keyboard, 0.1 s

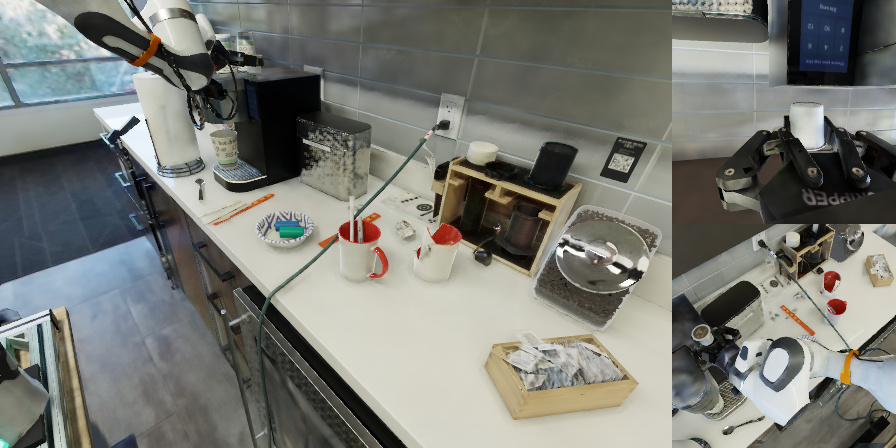R -229 136 1058, 63 19 75, -77 1 64, 44. Camera 515, 1 54 84, 100 -1 0

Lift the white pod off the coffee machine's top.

> d3 f3
